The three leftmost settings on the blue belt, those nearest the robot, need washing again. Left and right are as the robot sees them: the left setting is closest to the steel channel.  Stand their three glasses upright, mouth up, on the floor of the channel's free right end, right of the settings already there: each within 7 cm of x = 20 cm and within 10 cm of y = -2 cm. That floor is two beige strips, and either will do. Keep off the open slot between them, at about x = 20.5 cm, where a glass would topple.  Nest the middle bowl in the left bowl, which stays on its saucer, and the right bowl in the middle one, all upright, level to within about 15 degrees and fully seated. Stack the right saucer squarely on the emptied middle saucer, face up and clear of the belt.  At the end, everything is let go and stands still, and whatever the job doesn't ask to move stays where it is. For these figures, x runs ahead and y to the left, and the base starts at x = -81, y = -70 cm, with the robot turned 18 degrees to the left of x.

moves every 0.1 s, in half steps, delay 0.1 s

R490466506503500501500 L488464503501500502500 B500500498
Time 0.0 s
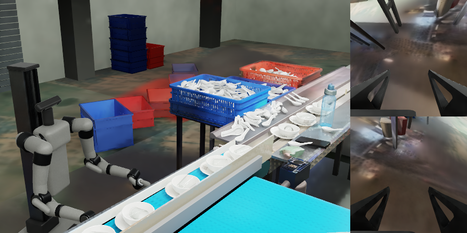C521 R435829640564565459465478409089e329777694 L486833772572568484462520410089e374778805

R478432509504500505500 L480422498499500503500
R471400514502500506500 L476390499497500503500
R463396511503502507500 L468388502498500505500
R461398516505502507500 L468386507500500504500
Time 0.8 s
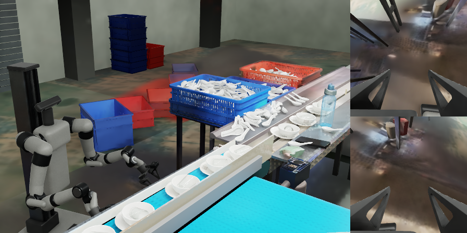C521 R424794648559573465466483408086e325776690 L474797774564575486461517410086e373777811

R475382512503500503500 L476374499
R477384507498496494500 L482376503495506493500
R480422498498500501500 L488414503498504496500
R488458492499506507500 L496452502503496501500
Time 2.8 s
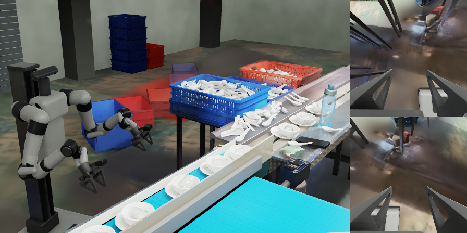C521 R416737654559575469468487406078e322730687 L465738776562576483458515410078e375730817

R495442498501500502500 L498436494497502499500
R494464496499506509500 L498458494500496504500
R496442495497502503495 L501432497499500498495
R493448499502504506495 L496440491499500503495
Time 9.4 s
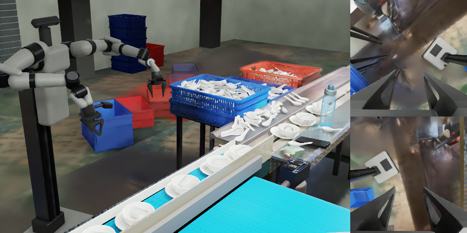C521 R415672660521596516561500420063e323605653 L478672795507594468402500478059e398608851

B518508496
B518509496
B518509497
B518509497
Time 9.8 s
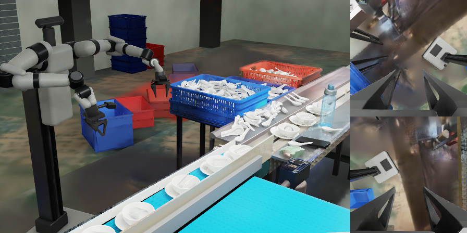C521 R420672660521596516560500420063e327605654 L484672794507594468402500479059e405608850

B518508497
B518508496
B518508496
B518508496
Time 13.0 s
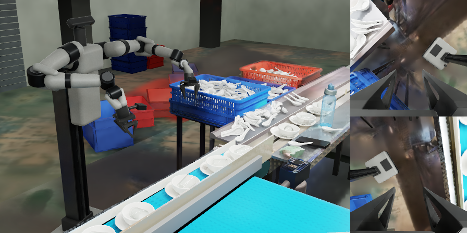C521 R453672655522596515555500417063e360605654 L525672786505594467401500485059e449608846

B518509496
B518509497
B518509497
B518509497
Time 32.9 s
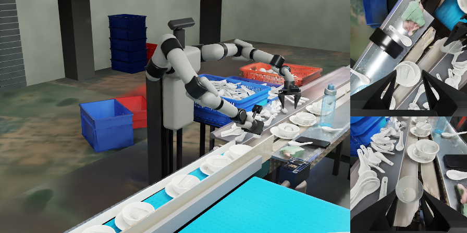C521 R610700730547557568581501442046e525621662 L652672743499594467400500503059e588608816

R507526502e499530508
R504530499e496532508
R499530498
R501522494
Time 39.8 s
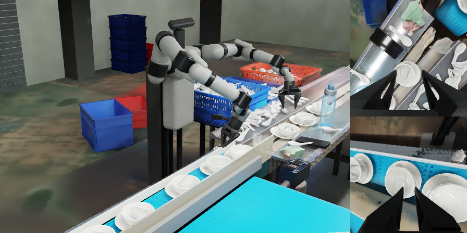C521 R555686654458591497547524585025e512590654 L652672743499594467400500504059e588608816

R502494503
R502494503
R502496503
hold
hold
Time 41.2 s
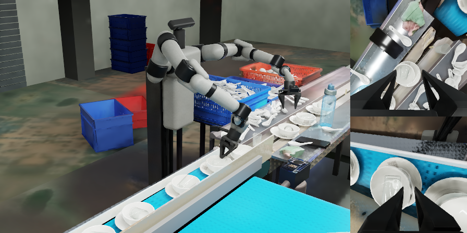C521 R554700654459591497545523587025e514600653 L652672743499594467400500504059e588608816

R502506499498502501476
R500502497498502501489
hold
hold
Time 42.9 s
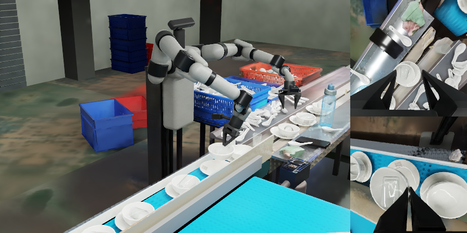C521 R556685655460591497546523586004e512590654 L652672743499594467400500504059e588608816

R494498499
hold
hold
hold
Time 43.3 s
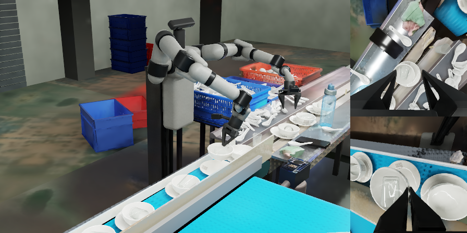C521 R555685655459591497546523586004e512590654 L652672743499594467400500504059e588608816

hold
R510498503500512500497
R521498504500526500497
R530500502499536498497
R532500503499538498497
R534500504500540500497
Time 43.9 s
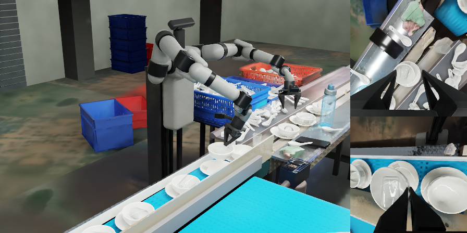C521 R558685655459591505560523576004e512590654 L652672743499594467400500504059e588608816

R534498502498540501497
R530500500498540501497
R531498501499540498497
R530498500499542498497
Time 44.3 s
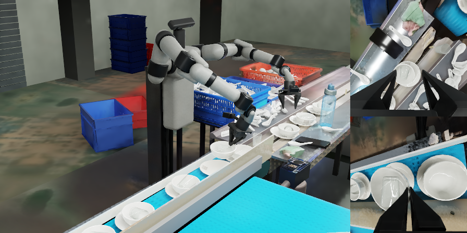C521 R564685656462591517580524554004e513591655 L652672743499594467400500504059e588608816

R530496497499542498497
R529496498499540498497
R529496495499540498497
R526498495499542498497
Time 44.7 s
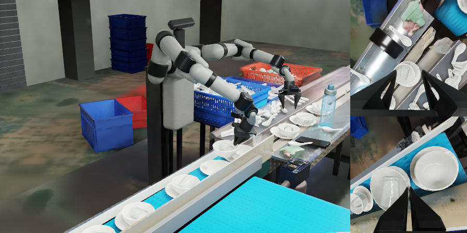C521 R569685657466591525591525534004e513591655 L652672743499594467400500504059e588608816

R526498495499542498497
R526496495500542497497
R526496498500540497497
R525496496499540498497
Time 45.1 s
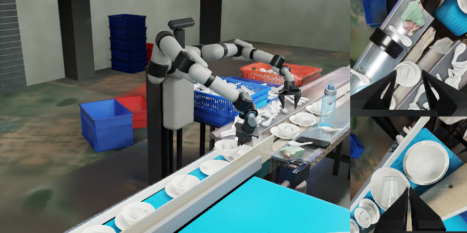C521 R573686656474590534596526503004e512591654 L652672743499594467400500504059e588607816

R522496496499540498497
R521492494498542497497
R520492493498542497497
R518494491498540497497
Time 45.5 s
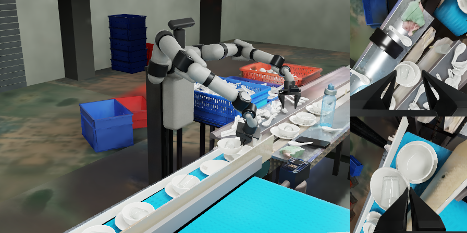C521 R577685656485590540593527476004e510590654 L652672743499594467400500504059e588607816

R517494492498540497497
R515494493499540498497
R514494492499540498497
R512494493496542498497
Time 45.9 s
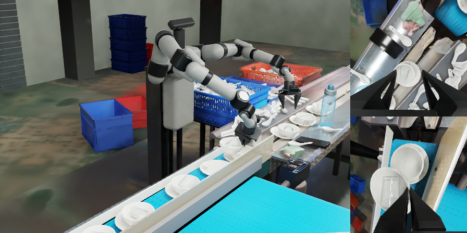C521 R578686655494590543585527454004e509589653 L652672743499594467400500504059e588607816

R511494494496542498497
R511492494499540498497
R510494493499540498497
R511494494497540500497
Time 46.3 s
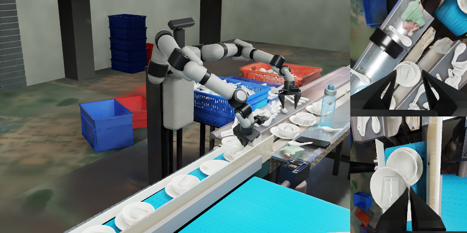C521 R579685655506590542568527432004e506588652 L652672743499594467400500504059e588607816

R507496500497540500497e479508489
R506494501499540498497e476510485
R500498500500542500497
R496502498498542501497
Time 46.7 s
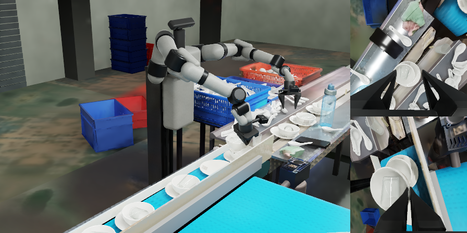C521 R580685655519591538543527414004e502589650 L652672743499594467400500504059e588607816

R501498502497540500497
R501496504499540498497
R498496504500540500497
R495498504498540501497
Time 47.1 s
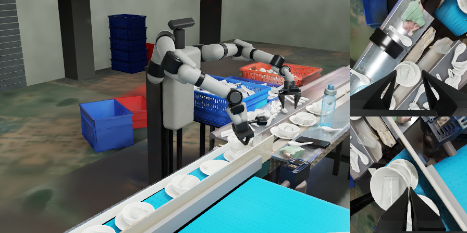C521 R581684656529590531517527405004e499590649 L652672743499594467400500504059e588607816

R495500506498540501497
R497506510500540500497
R499512508500540500497
R498524504498526501497
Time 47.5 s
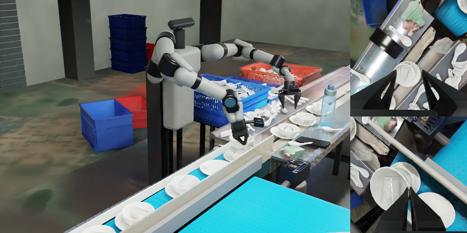C521 R580685658535591524493528404004e496593648 L652672743499594467400500504059e588607816

R498532504498512501497
R498530501498508501497
R500524500498506501497
R502518496
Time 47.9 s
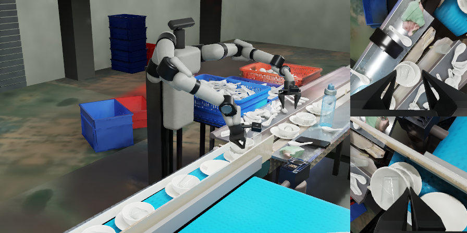C521 R579691659537591521484528405003e495596647 L652672743499594467400500504059e588607816

R504514495
R501514494e514494505
R502514496e515492506
R503512498
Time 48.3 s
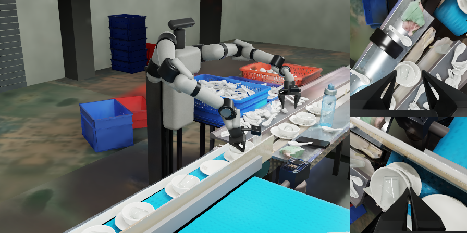C521 R578695659537591519482527405003e497597647 L652672742499594467400500504059e588607816

R509504498
R506502498
R503500498
hold
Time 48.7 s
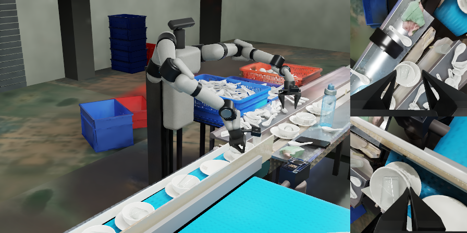C521 R579696659537591519482527405003e498597648 L652672742499594467400500504059e588608816

R503500498
R503500498
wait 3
R499500498500502500517 L482500483506512501500
R499498498500502500517 L466502468512524499500
R495482496500502500515 L453502453512530499500
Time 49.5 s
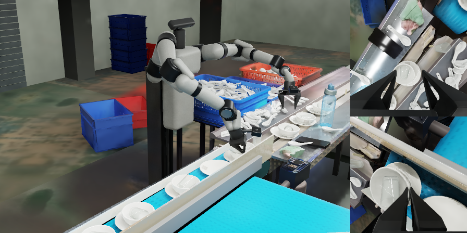C521 R579696659537591519482527405017e498596648 L649674740497596471401500511059e589609815

R491464495 L454498450512530499500
R479442489500498503500e479446506 L459498456510528497500
R468430482496494505500e472434509 L463496458509526495500
R472438484497494502500 L471496469508520497500
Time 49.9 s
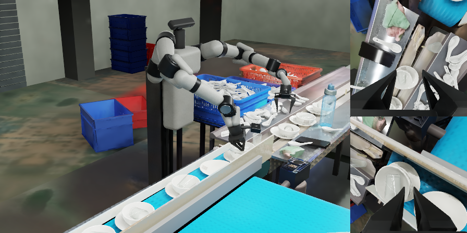C521 R577690657536591519483526405019e496592648 L641674733494598479404500528059e590612812

R466458478496490505500 L465498464510524497500
R451472472495484509500 L461500459511528494500
R439484463493482513500 L453498448511532494500
R441488462491482512500 L454496450511532491500
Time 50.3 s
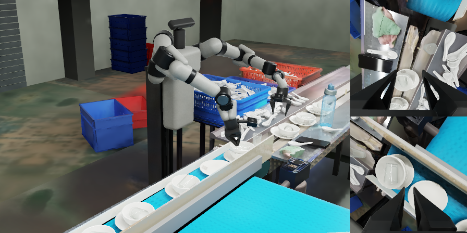C521 R568682651529594518491522403019e491584650 L633676725494599490411499547059e592613806

R442492464490480513500 L454496450511534491500e513486465
R441494462490480513500 L454496450510534493500e514480462
R443490465490478513500 L461492449509532488500
R443490465489478511500 L465492451509530488500
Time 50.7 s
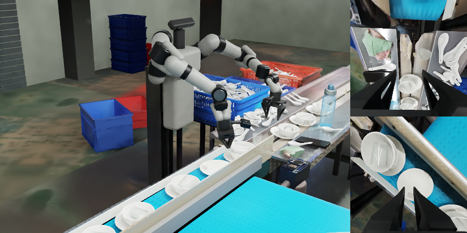C521 R557682643518597514505514401019e487580651 L623676716499600499424500565059e595612799

R443492465489478511500 L455500451510532490500
R443492465489480509500 L453502453510532490500e510478454
R445492464489480509500e465486507 L456500453509532488500e511468451
R446494466489478509500 L463490448505532486500
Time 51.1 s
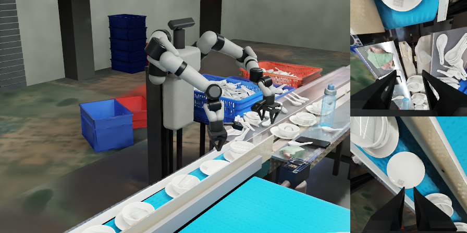C521 R545682635509599507520506402019e482576653 L613679708504600507441497580059e597612791

R444496467488478507505 L465490444503532485500
R443500468488478507505 L459498450505532486500
R446496466486478505500 L452504454507532487500e503472445
R448496465486478505500 L456500453506532485500e502462440
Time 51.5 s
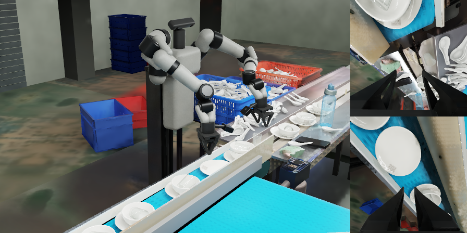C521 R534683627503600498535497406023e476574655 L605679699516598509459498591059e598609782

R447498467486478505500 L461492446503532485500
R446500466486476505500 L462492444501532484500
R447500467487476503500 L455502451502532486500
R447502467487478503500 L450506455503534488500e493472442
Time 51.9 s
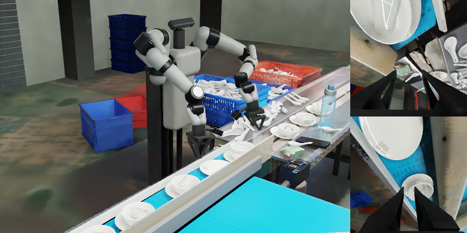C521 R523684619500599488551490415023e471573657 L597679688527596505480500598059e597605771

R448502465484478502500 L455500451502532486500e491464439
R449500463483476501500e453504511 L459494446499532483500
R472496476489486499500e459508506 L474494462497520490500
R472502486494492499500 L475500474500518493500
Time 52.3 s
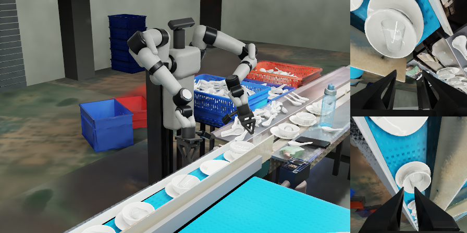C521 R513683611501597477562481424023e464572659 L588680680536593500500500600059e596602761

R468508492496488501500 L478502474500518490500e490480467
R469504486493486500500 L472502471500520490500e488476461
R475500484494492499500 L477496477498514494500
R484496482493494498500e476506505 L487496483498510497500
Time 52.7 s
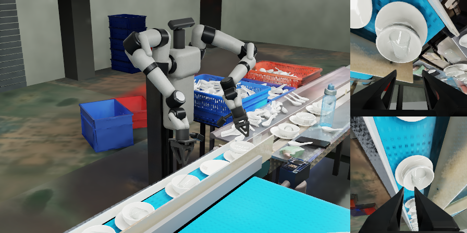C521 R509686610501597476569481430023e461573660 L585680676541591497509499600059e594600756

R486496485493494498500e474506505 L487502487499510496500
R481502495496494498500 L487502487499510496500
R481508502 L489500486499510496500e491482482
R488502497499494498500 L492500486499510496500e490480480
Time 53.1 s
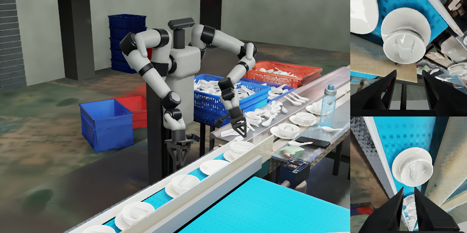C521 R506685607503596471572478434023e457574661 L582680674542590494515500599059e594599754

R490500493496494498500 L490498487499508496500
R484500489494496499500 L487500487499508496500
R490498493 L492502493500506497500
R496498498 L498500497
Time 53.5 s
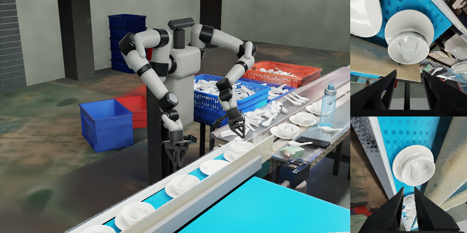C521 R504686606504595470575477438023e456574661 L580681672544589491520500598059e592597751

Re488504501
Re488504501
R498500504
R499502508
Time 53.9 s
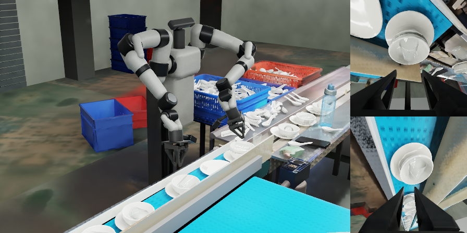C521 R504685604506595469575475438023e455575661 L580681672544589491521500598059e592597751

R502498503
R502498503
hold
hold
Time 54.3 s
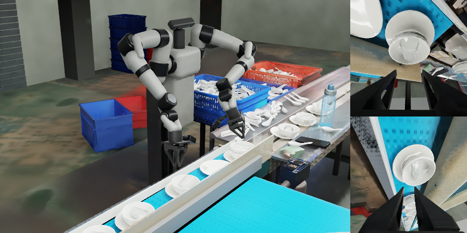C521 R504686606506595470575476438023e455575661 L580681671544589491521500598059e592597751

hold
hold
hold
R497518500 L498518501500496500500
R494538499500502500500 L497540502500490500500
